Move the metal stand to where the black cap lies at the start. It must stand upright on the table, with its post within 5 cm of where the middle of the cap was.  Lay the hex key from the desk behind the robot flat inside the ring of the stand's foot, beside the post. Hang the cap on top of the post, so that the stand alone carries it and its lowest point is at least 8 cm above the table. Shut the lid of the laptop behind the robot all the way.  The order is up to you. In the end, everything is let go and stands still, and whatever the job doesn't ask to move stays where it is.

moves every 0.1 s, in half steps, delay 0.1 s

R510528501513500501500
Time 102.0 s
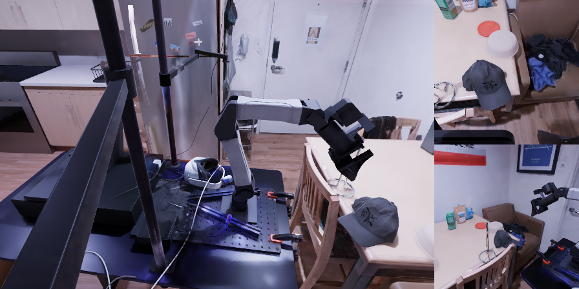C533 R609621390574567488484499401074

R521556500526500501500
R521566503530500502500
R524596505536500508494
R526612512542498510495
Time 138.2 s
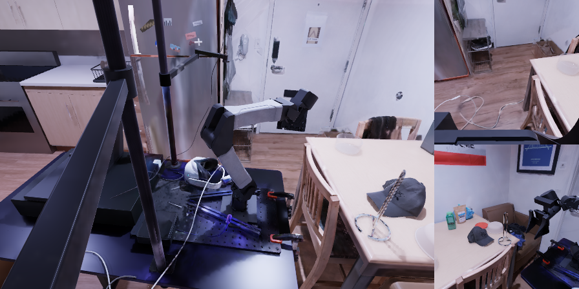C533 R576618463522545586597499476056

R449494525490490505500
R449496522490490505505
R445498523488488505505
R434496530488484505500
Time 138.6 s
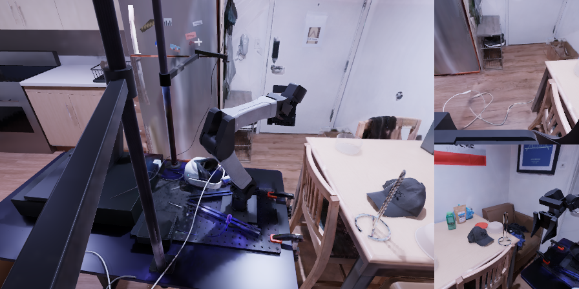C533 R566616469513547587599499486060

R449498522490488505500
R450498515489488504500
R443498516486486504500
R428494522487480502500
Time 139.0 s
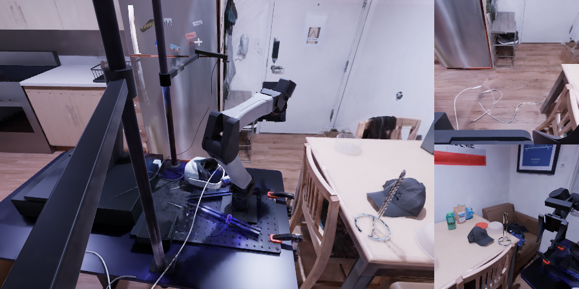C533 R556614472503549587600500496060

R444498518489486504500
R450504509487488502500
R441504507486486501500
R425498509486480501500
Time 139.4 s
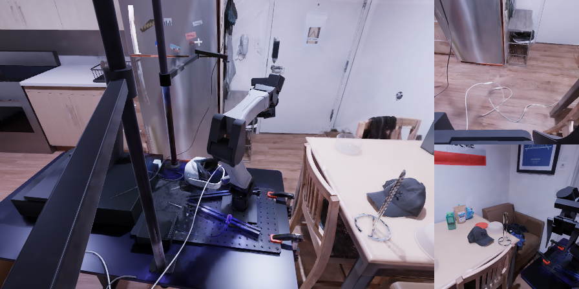C533 R543612476491552585599500511060

R444498507489486501500
R448498502487486499500
R442502497486486498500
R426498496486480498500
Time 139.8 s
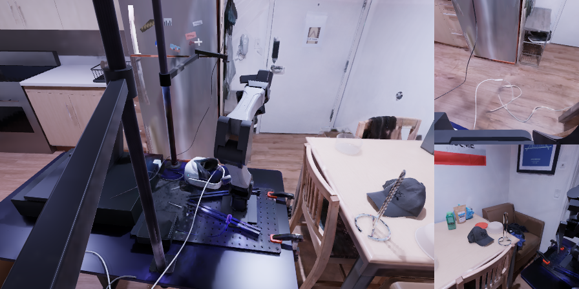C533 R531610477481554582597499524060

R443502498487486499500
R448504492486486498500
R443504490484484497500
R428502488484480497500
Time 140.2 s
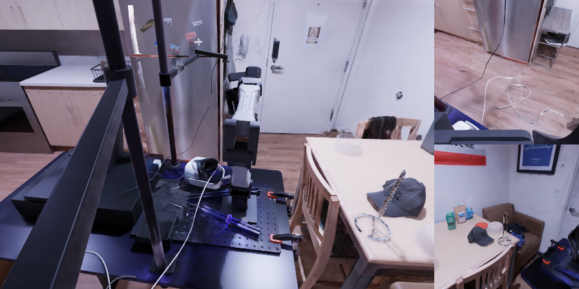C533 R519608476471556577593499536060

R446504492486484498500
R452510488484486497500
R446512482483484495500
R430508476481478494500
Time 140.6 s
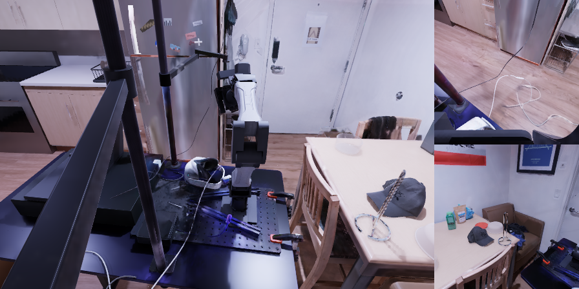C533 R508606473461558571588499548060

R446506482484484494500
R452508479485486492500
R449510474484484491500
R435508465484478491500
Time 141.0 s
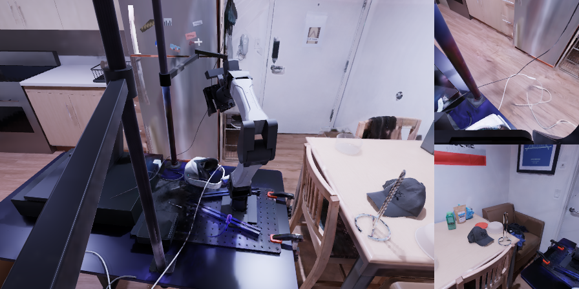C533 R496604467453561564580499560060

R453508475485484492500
R458508472487486491500
R455508463485484490500
R442506454486478488500
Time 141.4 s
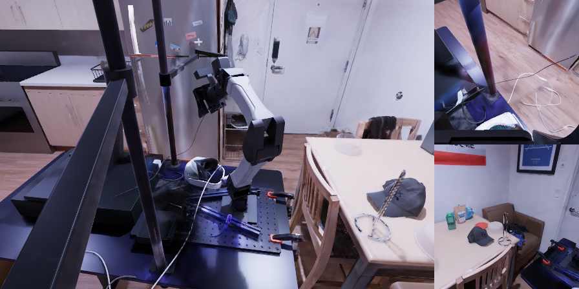C533 R487603461445563555571499571060

R458508469488484489500
R465508467488486487500
R462508459488484487500
R451504444488476487500
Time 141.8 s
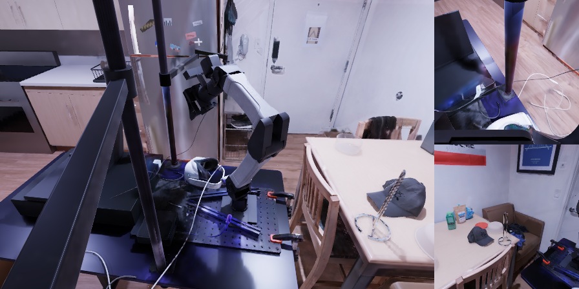C533 R478601453440566546560499580060

R466508460489484488500
R473508461489486485500
R471510454490484484500
R465508443490478484500
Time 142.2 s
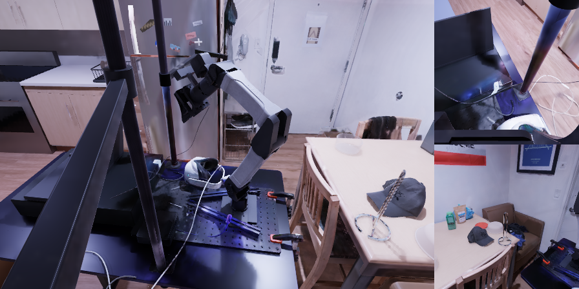C533 R472599444436568536549500587060

R474510456492484485500
R482510469492490485500
R484510473495492485500
R481510473495492485500
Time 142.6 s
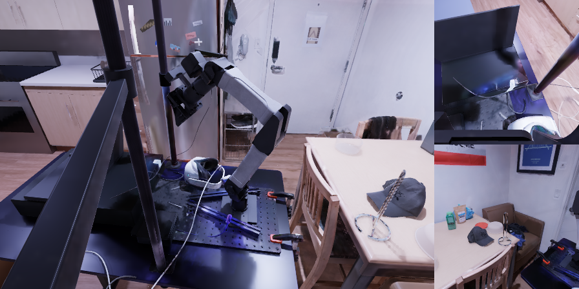C533 R468598435434570527538500592060

R484510476495492488500
R489512485495496488500
R489512491495498488500
R488512492496498489500
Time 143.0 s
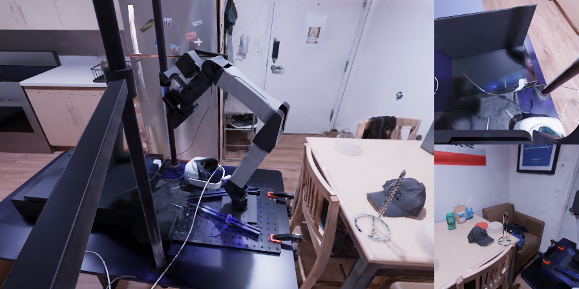C533 R466597430433571522532501595060

R487512491496496489500
R489512491498496487500
R488512492498496487500
R490512499498500490500
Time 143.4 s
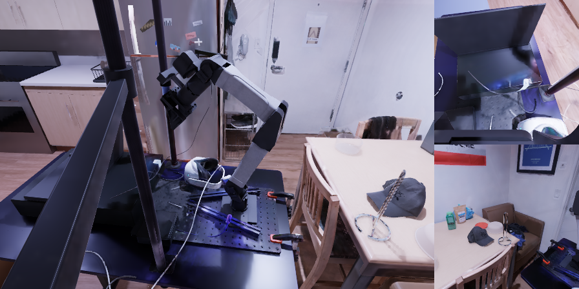C533 R464596427433572519529501596060

R492514503498502490500
R495514506498502490500
R495514506498502490500
R495514506498502490500
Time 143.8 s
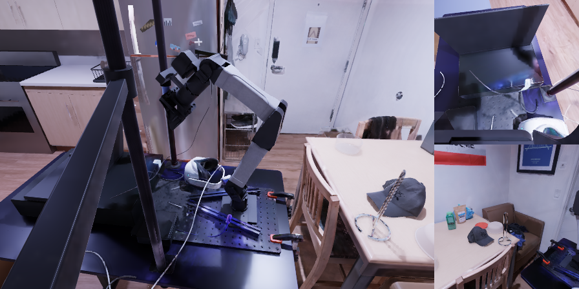C533 R464596427433572519528501596060

R495514506498502490500
R495512506499502492500
R497506503
hold
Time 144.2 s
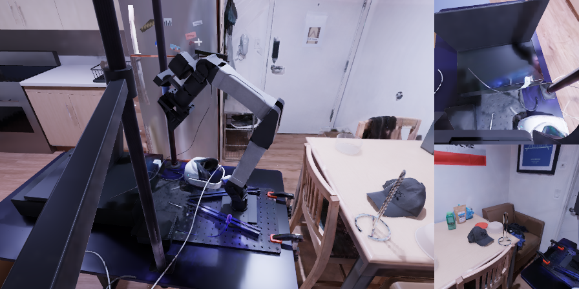C533 R463598428437575519529501596060

hold
hold
hold
hold
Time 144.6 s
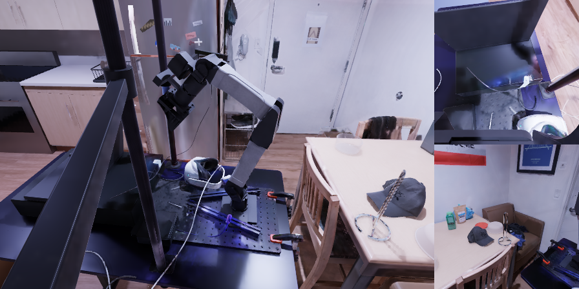C533 R464598428437575519530500596060

R472514507502500507492
R447528515504500514492
R422540525506498521500
R432526523507500522500
R422512528511500530490
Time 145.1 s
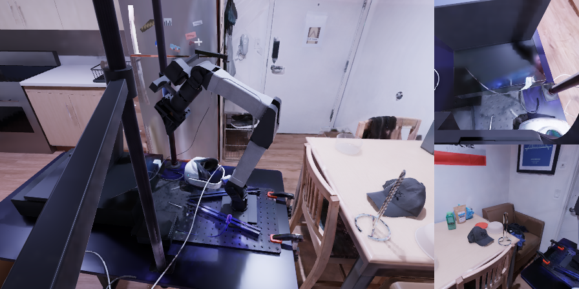C533 R458606429437575519529501596052

R411508529511500536492
R403520532511498536500
R422510525511498530500
R417506525511498533490
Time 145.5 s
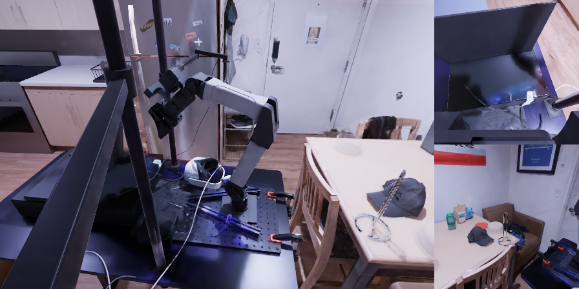C533 R448610433430568521530501596044

R410510527511498533491
R400526529511498533500
R421522524509498526500
R417520525509498529491
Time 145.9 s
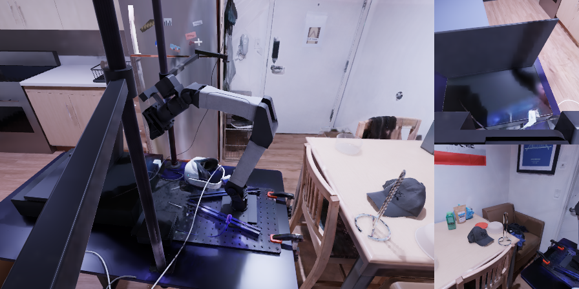C533 R438615436423559523529501596035

R412518527509498532491
R403524529511498533500
R422522522509498526500
R422520522507498528492
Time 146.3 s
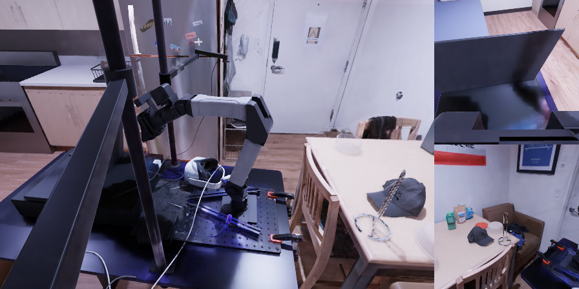C533 R427620439418551524529500596026

R418514524509498532492
R407522527509498535500
R429520520507498525500
R429512517507498525494
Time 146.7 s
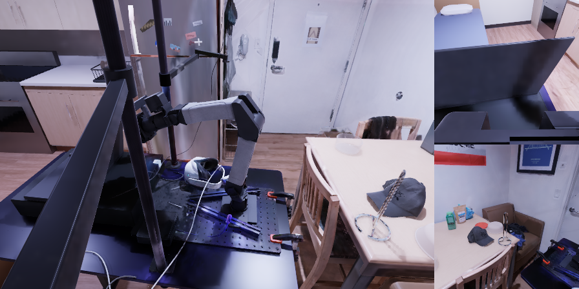C533 R417625443413543526529501596018

R420498518509498529495
R418498518511498530500
R412490519509498526500
R409472516509498526500
